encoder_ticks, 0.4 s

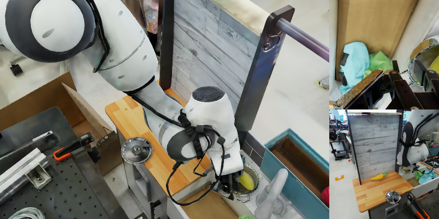R joints 21 69 -28 -99 19 168 62, 625 -137 32, 10 -34 -93, 94 34 -3, 26. Camera 260 -361 884, 33 52 -78, 84 -54 0
2289,2828,1734,919,2266,3954,2757,26

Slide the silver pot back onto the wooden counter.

2268,2832,1753,933,2267,3966,2752,0
